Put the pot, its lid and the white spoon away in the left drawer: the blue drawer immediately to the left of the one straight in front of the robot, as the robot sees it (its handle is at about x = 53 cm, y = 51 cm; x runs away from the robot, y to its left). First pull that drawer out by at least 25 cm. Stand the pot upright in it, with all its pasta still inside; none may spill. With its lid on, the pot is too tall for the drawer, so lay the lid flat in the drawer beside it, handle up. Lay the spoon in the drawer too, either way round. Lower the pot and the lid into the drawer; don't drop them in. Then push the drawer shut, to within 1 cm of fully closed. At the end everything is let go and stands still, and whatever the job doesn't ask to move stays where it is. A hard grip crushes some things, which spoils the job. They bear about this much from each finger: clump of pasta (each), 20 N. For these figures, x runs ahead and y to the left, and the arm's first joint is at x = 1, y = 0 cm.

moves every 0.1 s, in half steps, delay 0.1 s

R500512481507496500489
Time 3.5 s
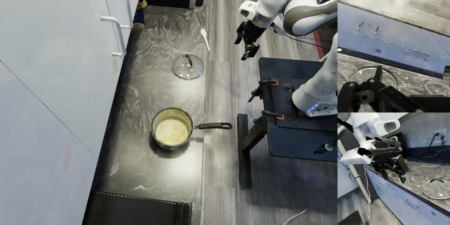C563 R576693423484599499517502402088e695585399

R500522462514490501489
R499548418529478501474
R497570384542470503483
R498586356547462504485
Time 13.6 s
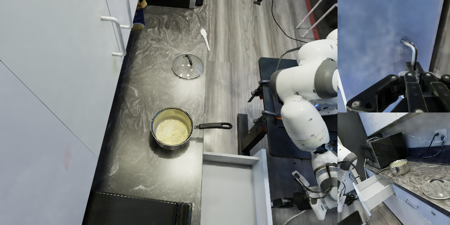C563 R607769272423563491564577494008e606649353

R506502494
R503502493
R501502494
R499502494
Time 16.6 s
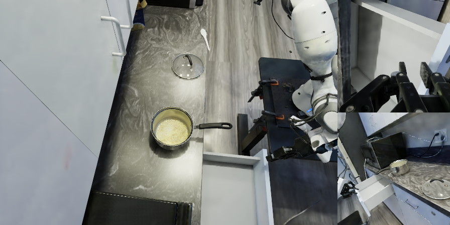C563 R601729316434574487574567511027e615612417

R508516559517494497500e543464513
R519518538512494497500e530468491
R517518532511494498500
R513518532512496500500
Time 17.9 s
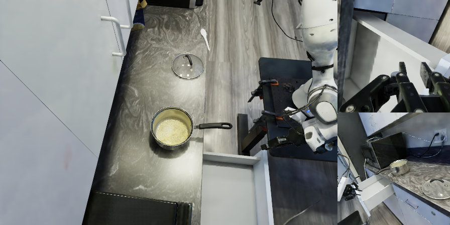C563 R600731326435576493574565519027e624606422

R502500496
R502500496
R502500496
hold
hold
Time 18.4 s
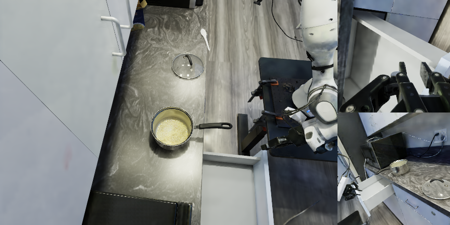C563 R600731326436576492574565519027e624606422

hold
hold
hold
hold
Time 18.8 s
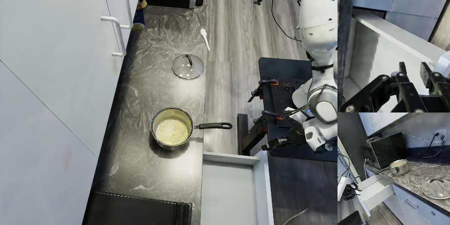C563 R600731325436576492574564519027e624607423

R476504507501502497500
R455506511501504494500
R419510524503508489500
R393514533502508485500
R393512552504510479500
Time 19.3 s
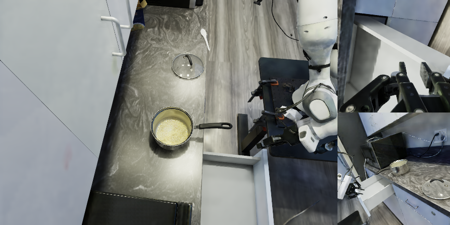C563 R591732329438578496577562518027e625608427

R404510566502510477500
R429502595505512474500
R448496621507512472500
R465490646509512473500
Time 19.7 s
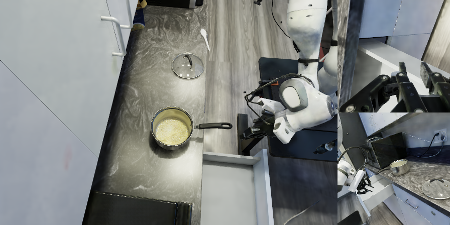C563 R578733344448585504585551514027e632609437

R474482659509512473500
R482480666510510475500
R488482667509510476500
R484484665509508476500
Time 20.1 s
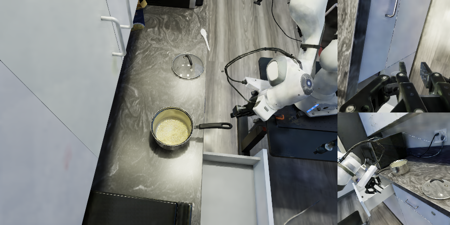C563 R572730371461591514592538511027e648609448

R477486660507506477500
R463484657505504478500
R449482658505504478500
R447480662504502479500
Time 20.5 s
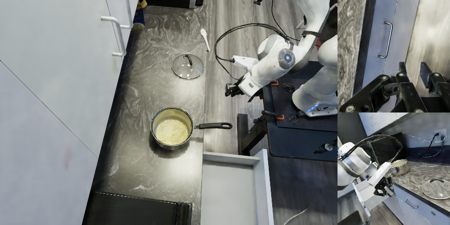C563 R569728394472594518596527508027e662609454

R449480665504500479500
R460478668502498480500
R468476670502496480500
R476474670500496481500
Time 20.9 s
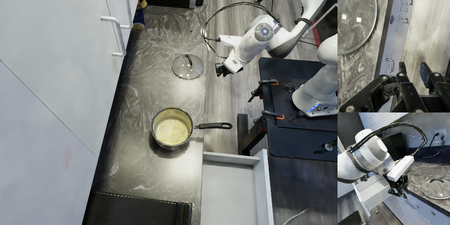C563 R561724424482596520598516509027e671612458

R481474671498494482500
R480474670496492482505
R478474671496492482505
R472478656497490483505
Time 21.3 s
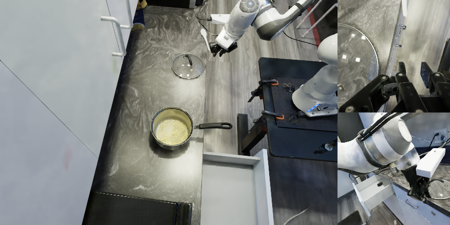C563 R559720448489597520599509512030e676615460

R468482642497490483500
R469490606496492486500
R471496574497494488500
R476500538499496491500
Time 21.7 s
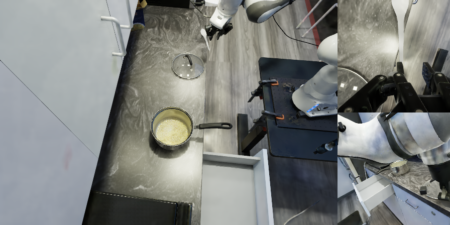C563 R557716470494598518599504516033e676619463

R483504515500498493500
R489504502500498493500
R494504499
R496504500
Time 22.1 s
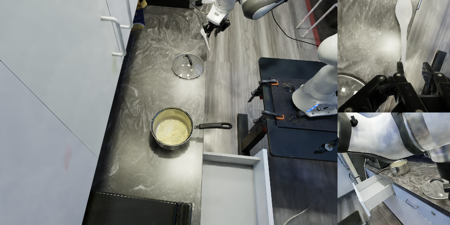C563 R555716473495598517598502518033e674621464

R497504502
R497504502
R497502502
hold
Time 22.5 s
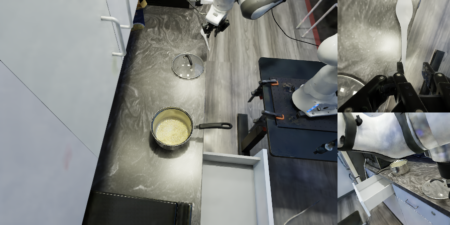C563 R554717473497599517598500518033e672621464

hold
hold
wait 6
R499518510
R497538518
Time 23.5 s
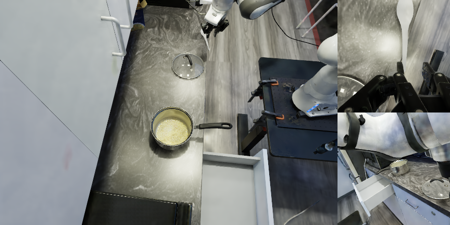C563 R554717473497599517598500518033e671621465

R493562528501498502500
R483578534502496503500
R476576526501494506500
R472570515500494507500
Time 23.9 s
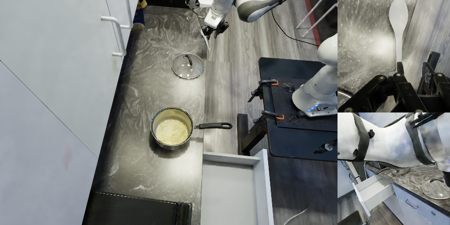C563 R556726478501598518598496517033e670623466

R470556504498496508500
R469546500497496511500
R470534497497498511500
R473528498499498510500
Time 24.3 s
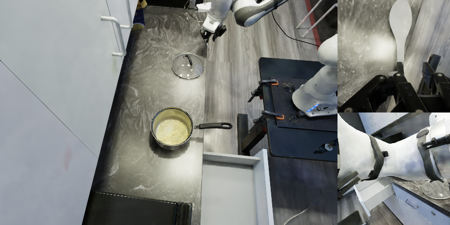C563 R556732480501598518598496518033e668626467

R474524495498498508500
R474524492498498508500
R476526491498498508466
R478530490498498508466
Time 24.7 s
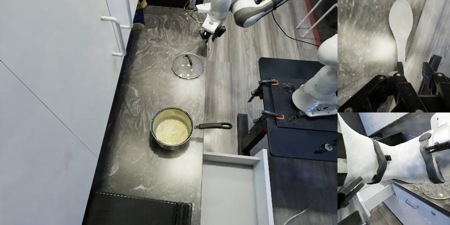C563 R555733480500598518598496519032e668627468

R478528490498498508469
R479528489498498508480
R479524489498500508490
R478520490498500508500
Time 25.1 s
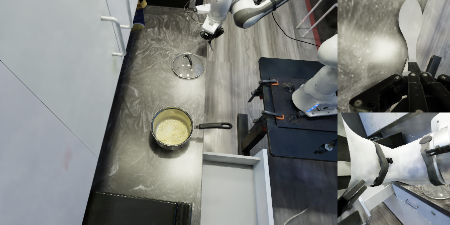C563 R555735480501598518598496519000e667628468

R477500489498500508500
R477484489499500510500
R482466485498500508500
R485448483498500508500
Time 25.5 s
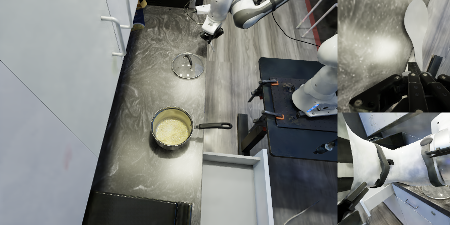C563 R554734480499598518598497520000e667628468

R491446485499500506500
R502452485
R512468488
R515482491
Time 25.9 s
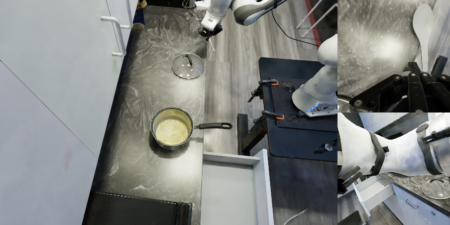C563 R551727479495598518598501520000e668627468

R518490491
R518494491
R518494491
R518494491
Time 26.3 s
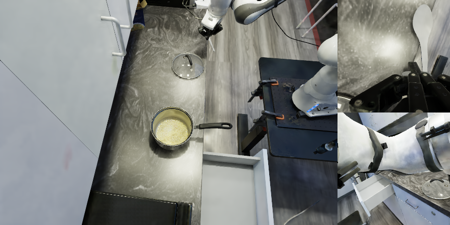C563 R551727478495598518598501519000e668626467

R516494492
R511494495
R508496498
hold
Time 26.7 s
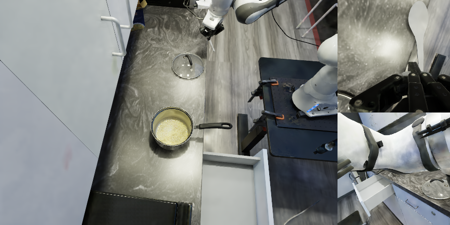C563 R553726478497598517598500519000e669626467

hold
hold
hold
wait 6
R514506492498494501525
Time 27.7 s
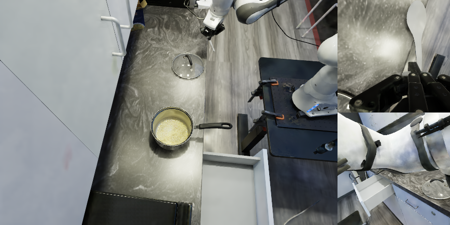C563 R553726477497598518598500520000e670625467

R527512483498488501525
R527510483498488501523
R531516481499488503515
R524516483500488504505
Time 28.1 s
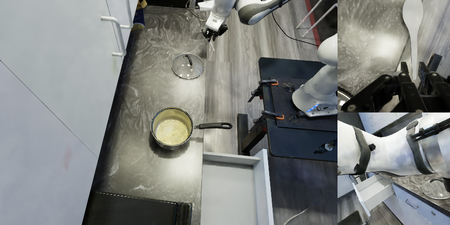C563 R557727476498599516597498524024e672625467

R520518483501488506500
R515516486502488508500
R505510490502490508500
R499512494502492508500
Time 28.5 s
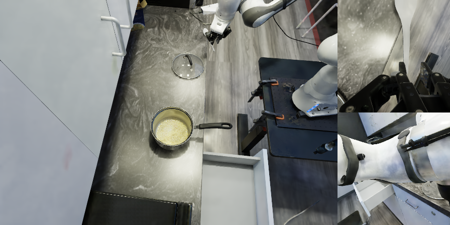C563 R561730473498599516596497528027e675625467

R493512497502494508500
R492516498502496508500
R492520498501496509500
R493524500501496509500
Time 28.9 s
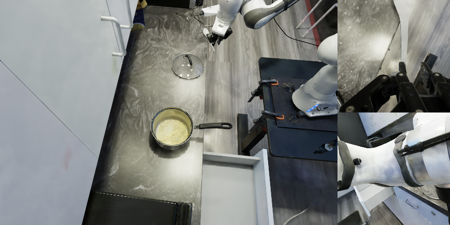C563 R563731473498599516595497530027e676625467

R490520499501498509500
R490514499501498509500
R487510498501498509500
R486508499501498509500
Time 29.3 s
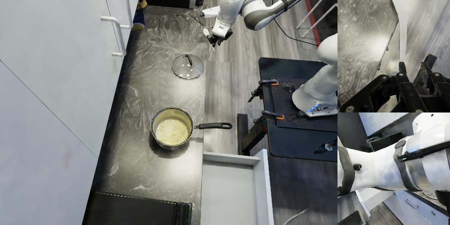C563 R564733473498599517595496530027e676626467

R486508499501498509500
R486508499501498509500
R489508497500500507500
R493506497
R495504496
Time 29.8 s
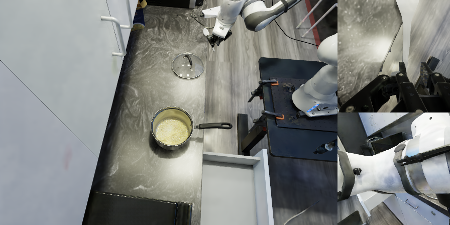C563 R562734473495598517595499532027e677626467

R496502498
hold
hold
hold
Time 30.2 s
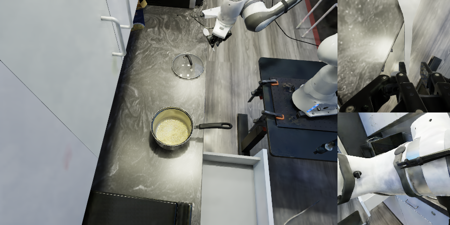C563 R562734473494598517595500531027e677627468

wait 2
R497508499
R494516499
R494524499
R492528498
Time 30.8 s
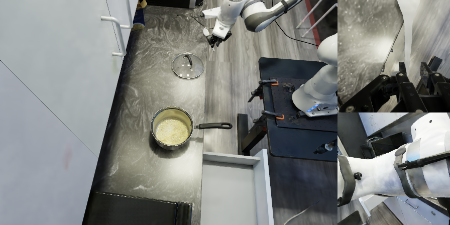C563 R562735473494598517595500531027e677627468

R492528498
R490522499
R489520502
R488518503
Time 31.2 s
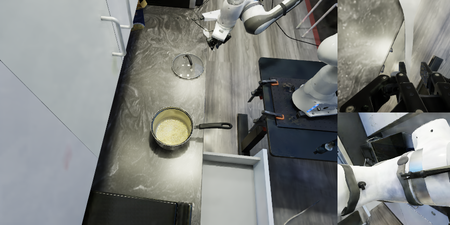C563 R562738472494598516595500531027e676629469

R487520506
R487514506
R487510506
R487504506
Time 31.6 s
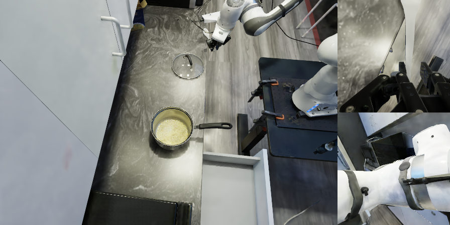C563 R562741472494598516595500531027e676630469

R487502506
R487502506
R489502505
R492502502
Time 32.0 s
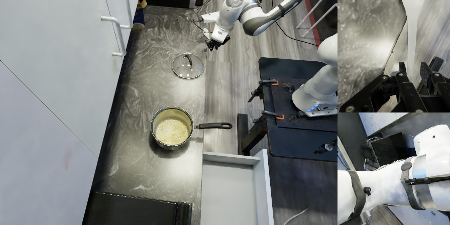C563 R561741473494598517595500531027e675630469

hold
hold
hold
R504500500
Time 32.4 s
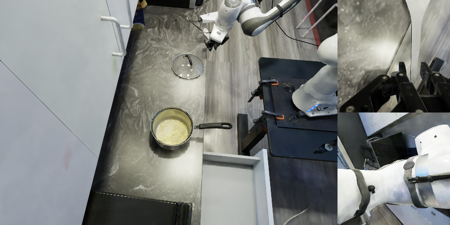C563 R560741473494598517595500531027e674630469

R503500498
R503500498
R503500498
R503500498
R503500498
R503500498
R503500498500500500473
R503500498500500500473
R503500498500500500476
R503500498500500500486
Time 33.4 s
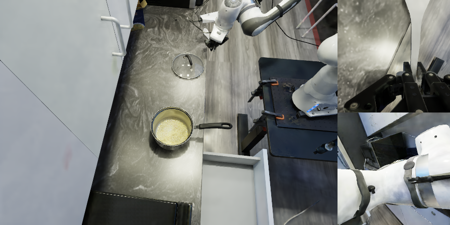C563 R560741473494598517595500531011e674630469

R503500498500500500491
R503500498500500500491
R503500498500500500491
hold
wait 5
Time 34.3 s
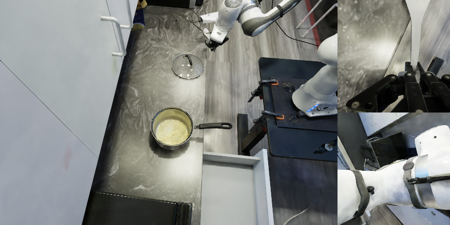C563 R561741473495598517595500531009e674630469

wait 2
R498486501
R498474501
R498450501
R501430502
R505426504
R510430505501498494491
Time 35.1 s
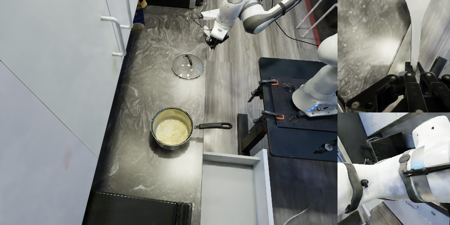C563 R559734472491598516596504529009e676629469

R513454506502496492491
R513474506502494492491
R512488504502494492491
R512492504500496493491
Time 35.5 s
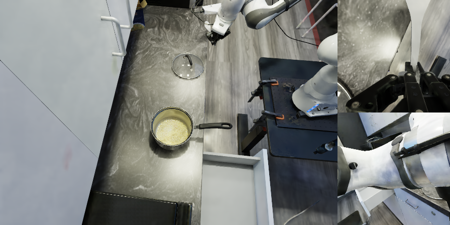C563 R559729472491598516596504529009e678626467

R510492505500496493491
R511492507500496493491
R507492507501496494491
R502492508
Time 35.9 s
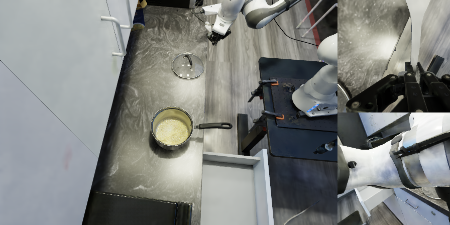C563 R561729472493598516595502530009e678626467

R499494506
R498496504
R498498504
R497500502
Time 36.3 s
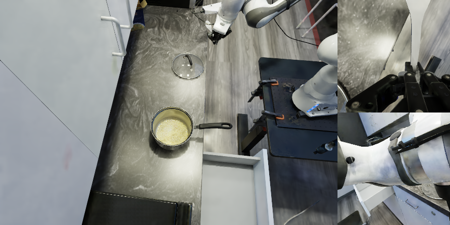C563 R561728473494598517595500531009e678624466

R497502502
hold
R497502499
R496502498
R498502497
R498502497
R498502497
R499506475502500499491
R502508454504500500491
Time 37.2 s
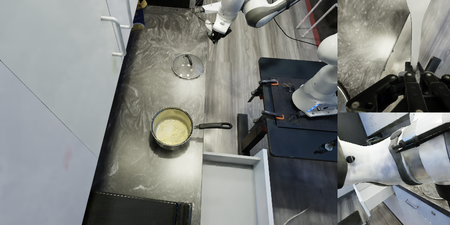C563 R561728473494598517595500531009e677624466

R507514404512500500491
R514518362518500503491
R520518335525500506491
R527516323530500507491
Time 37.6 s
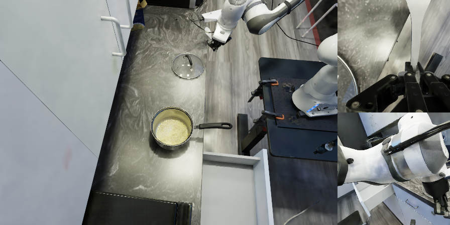C563 R560731455494598519594500533009e673623465

R533512325531502509491
R533508329531502512491
R533506332527500514491
R529506334527500516491
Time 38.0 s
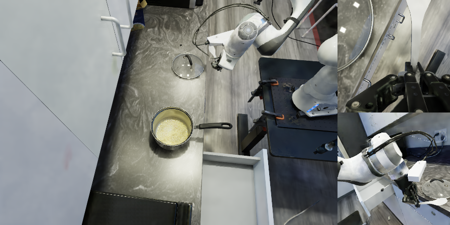C563 R564733425491595529594498534009e662617460

R530506336524500520491
R529506334521500522491
R529508334516502526491
R528510335512502528491
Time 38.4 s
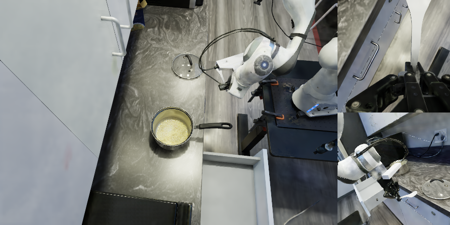C563 R569735401486592536594500535009e648613453

R528514335508504528491
R526520336503506528491
R522526334500510526491
R515528333497512525491
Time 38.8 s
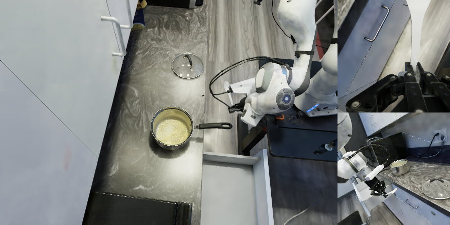C563 R576737371477589538593510534009e629612437

R503528329493516523491
R500530324490518518491
R496530319486522511491
R498532318484524505491
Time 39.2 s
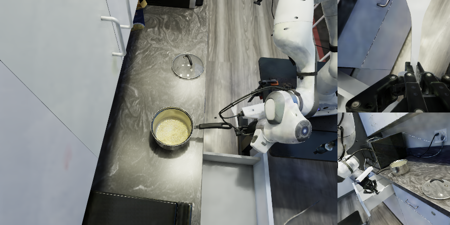C563 R577740347470588537593519530009e615615421

R494534316484526501491
R493534317482528497491
R490536316479528492491
R487536315475530487491
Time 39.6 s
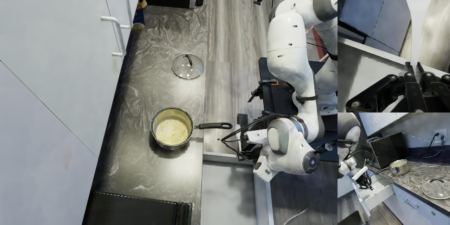C563 R576742315472590532595523518009e604625400

R489542330472530482491
R492550345470530478491
R496566380472528477491
R499580407472526477491
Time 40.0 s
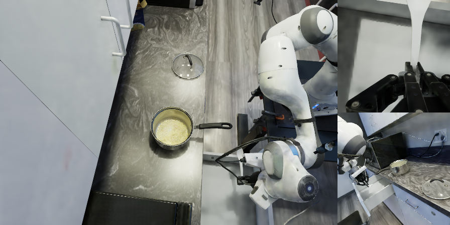C563 R574745292482596523598517505009e598636389

R507608439467524478491
R511630460465524477491
R512636481466520479491
R510632489469516484491
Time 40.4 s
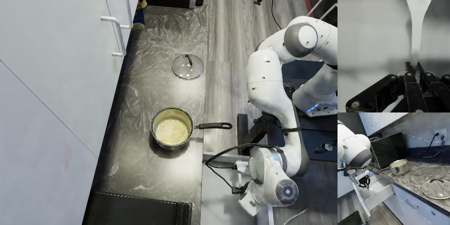C563 R575757286493599513600507495009e595647388

R509608492475512490491
R507586489482508494491
R507560484487506498491
R503544482489504502491
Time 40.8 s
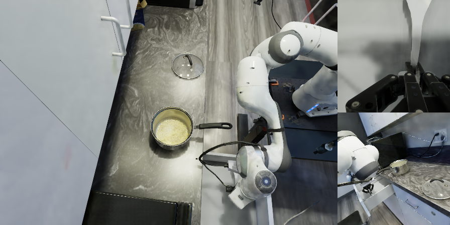C563 R576773287501600504600499490009e593658392

R501532483492504502517e500510488
R501528486493504504517e501502486
R499522487494502506517
R500516488496502505507
